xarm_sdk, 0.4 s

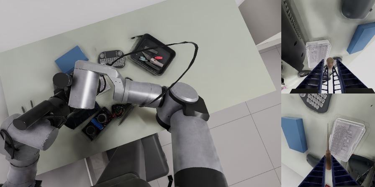R 402 2 79, 31 21 -93, -86 -34 -37, 14. L 388 40 77, 46 -23 -85, 86 34 37, 33. Camera 214 -191 702, 11 -4 -99, -33 -94 0
right.set_servo_cartesian([402.3, 2.0, 78.5, -158.1, 4.4, -66.5])
right.set_gripper_position(118)
left.set_servo_cartesian([387.7, 39.9, 77.3, 156.4, 21.1, 102.7])
left.set_gripper_position(272)

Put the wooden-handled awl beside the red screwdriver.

right.set_servo_cartesian([402.2, 1.8, 78.4, -158.1, 4.4, -66.5])
right.set_gripper_position(0)
left.set_servo_cartesian([389.3, 36.2, 75.7, 156.3, 21.0, 102.9])
left.set_gripper_position(0)
